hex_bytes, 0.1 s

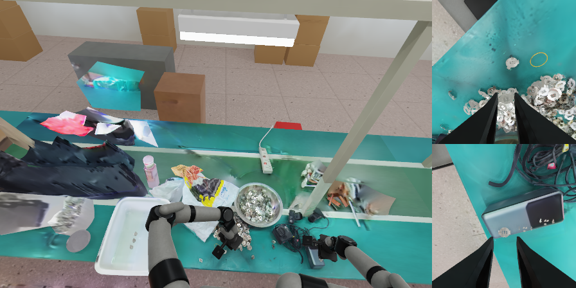R 522 1063 347, 1 100 0, 28 -1 96, 29. L 100 1095 397, 1 100 0, -76 1 65, 20. Camera 1170, 2 71 70, 100 -3 0

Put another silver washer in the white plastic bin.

8B87D077780C7FC807AB486C88573980A80680EE52
